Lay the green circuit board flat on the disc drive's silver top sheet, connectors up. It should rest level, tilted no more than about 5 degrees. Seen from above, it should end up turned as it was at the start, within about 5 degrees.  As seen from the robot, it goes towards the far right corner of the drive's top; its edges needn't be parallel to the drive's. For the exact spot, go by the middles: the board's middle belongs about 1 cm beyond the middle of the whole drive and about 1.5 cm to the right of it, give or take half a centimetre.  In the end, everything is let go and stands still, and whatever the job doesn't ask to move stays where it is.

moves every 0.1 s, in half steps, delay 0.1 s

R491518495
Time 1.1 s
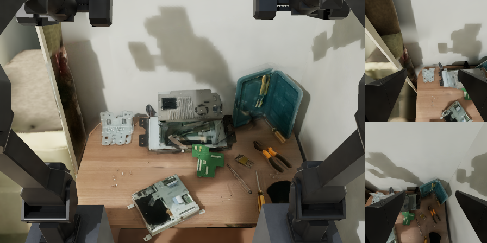C542 R554574428497562579600501503086 L437579426501566575600501498086

R482534491
R468564481496502501496
R459582476494504500500
R450606472487504501495
R446614469483506502500
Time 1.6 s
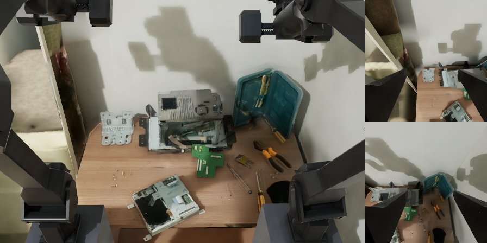C542 R546589424498565576600501502080 L437579426501566575600501498086

R442620468476508504500
R444622468474508503500
R446624471472508503495
R446624471470510502495
R447624473472510503500
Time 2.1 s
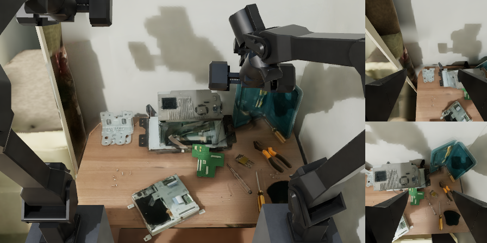C542 R532619416501580560600502496075 L437579426501566575600501498086

R449626476472508503500
R450626478476508504500
R451626481479508502500
R454628485485506502495
R457628490489504501495
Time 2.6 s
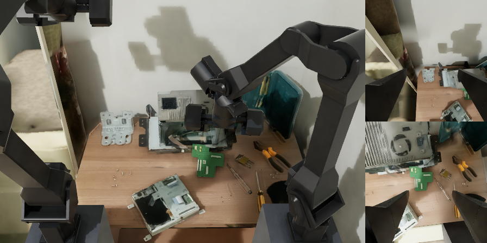C542 R520651409504591542599501488074 L437579426501566575600501498086

R468614497
R474600503
R486570507
R492546508
R496518507
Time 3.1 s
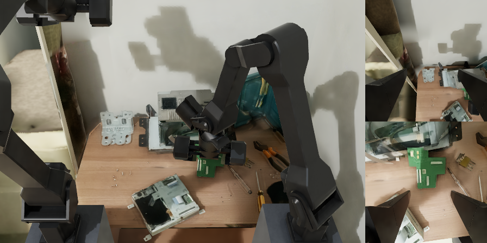C542 R514677409504592538599501487070 L437579426501566575600501498086

R499504504
hold
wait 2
R496518514499502502500
R493538525
R495558534501504502500
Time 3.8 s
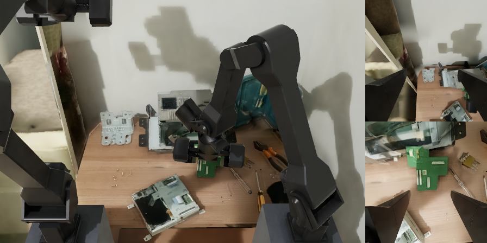C542 R514680410504592538599501486070 L437579426501566575600501498086

R496568536
R499556527
R499536518
R499520510
R498512506
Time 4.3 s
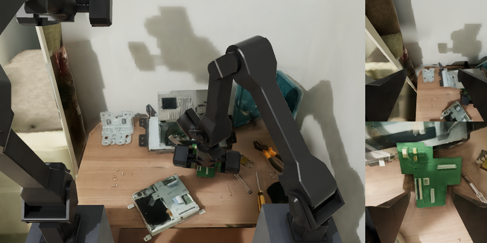C542 R514693416504592539599502485070 L437579426501566575600501498086

R497504503
hold
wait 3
R500502500
hold
R500502500499500502495
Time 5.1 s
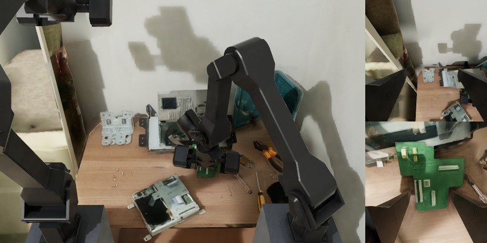C542 R514694417504592539599502485070 L437579426501566575600501498086

R500500500499500502495
R500500500500500500495
R502502501500500500495
R500500500500500500495
R500500500500500500495
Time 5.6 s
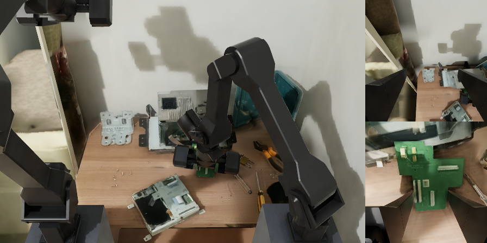C542 R514694417503592539599503485058 L437579426501566575600501498086

R501500498500500500495
R500500500500500500495
R500500500500500500495
R499500502500500500495
R500500500500500500495
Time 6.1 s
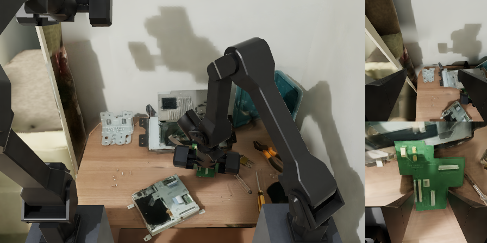C542 R514694417503592539599503485054 L437579426501566575600501498086

R497482495500500500509
R499466489
R483452462488500499500
R469448440476500496500
R449462420464500494500
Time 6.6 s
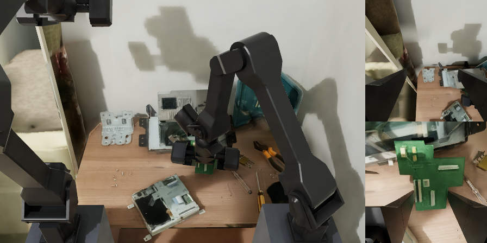C542 R511685410505595531599500485055 L437579426501566575600501498086

R439478413460500493500
R430490413472500497500
R427496412484500498500
R431504417494500500500
R436504423
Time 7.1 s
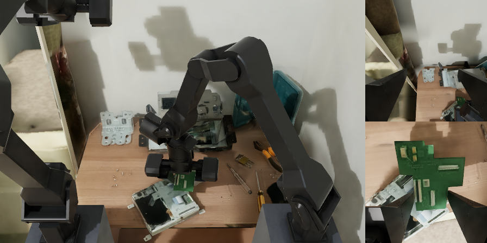C542 R495682391508599512599494485055 L437579426501566575600501498086

R453504446
R467504462
R488502484
R497500495
hold
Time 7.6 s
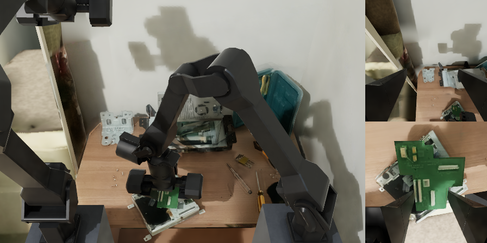C542 R487683381508599512599494485055 L437579426501566575600501498086

hold
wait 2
R495506496499498498500
R492514492
R493516494
R497514497
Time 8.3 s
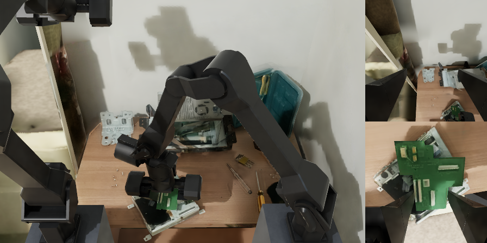C542 R486685380509599511599492486055 L437579426501566575600501498086

R498510499
R498508501
R498504501
hold
hold
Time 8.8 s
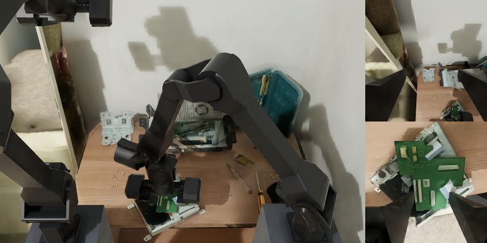C542 R486687380509599511599492486055 L437579426501566575600501498086

hold
R500500500500498500516
R500500500500498500516
R500500500500500500508
hold
hold
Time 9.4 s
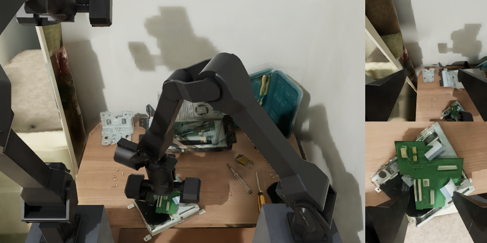C542 R486687380509599512599493486071 L437579426501566575600501498086

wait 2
R501484498
R501470496
R502444494
R507430489
R512426487
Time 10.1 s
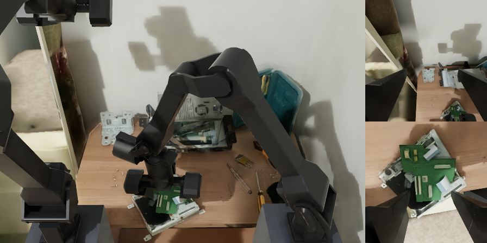C542 R486679379509599512599493486071 L437579426501566575600501498086

R512430485
R509448488
R508466492
R504484495
R501494498
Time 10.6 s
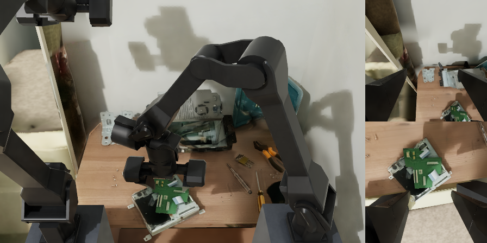C542 R488665377509599512599493486071 L437579426501566575600501498086

hold
hold
hold
hold
hold
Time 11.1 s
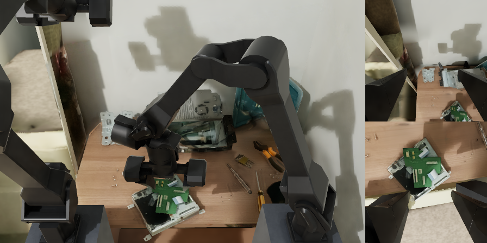C542 R488665377509599512599493486071 L437579426501566575600501498086

hold
hold
hold
hold
hold
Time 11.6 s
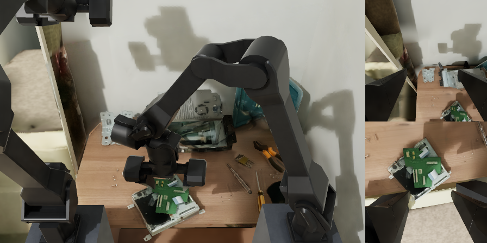C542 R488665377509599512599493486071 L437579426501566575600501498086

hold
hold
hold
hold
hold
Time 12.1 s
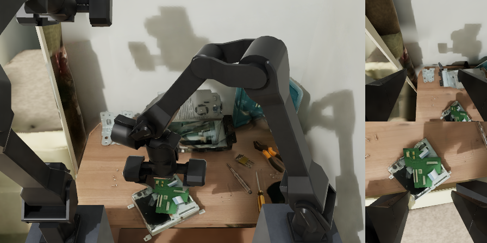C542 R488665377509599512599493486071 L437579426501566575600501498086

done
